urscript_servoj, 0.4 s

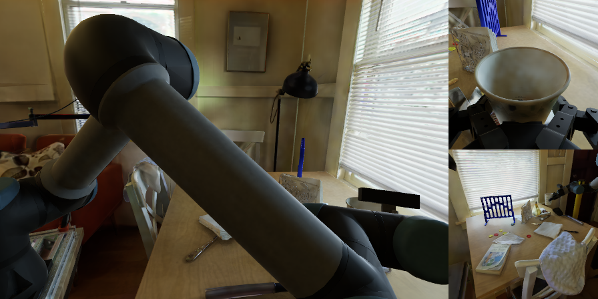R joints -222 -42 80 -130 -25 -88, 781 -220 144, 61 66 -43, 73 -68 0, 74. Camera 277 -524 443, 38 89 -23, 92 -39 2
servoj([-3.8731, -0.7332, 1.3952, -2.2641, -0.4410, -1.5356])
rq_move(33)

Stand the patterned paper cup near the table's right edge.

servoj([-3.9011, -0.5306, 1.2405, -2.4393, -0.4430, -1.3929])
